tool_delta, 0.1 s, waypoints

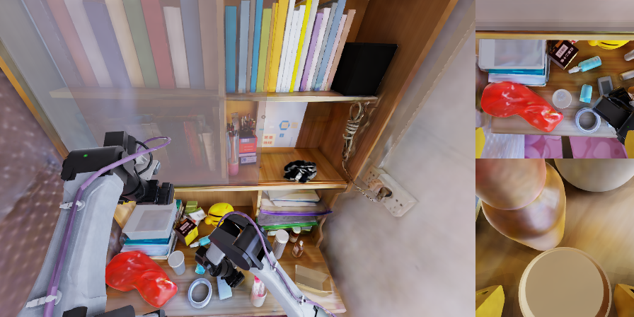R 15 850 341, 41 85 33, 61 2 -79, 72. L -252 397 348, -4 88 47, 100 2 4, 93. Camera 872, 2 57 82, 100 -3 0

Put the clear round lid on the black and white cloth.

R501500501500500501494
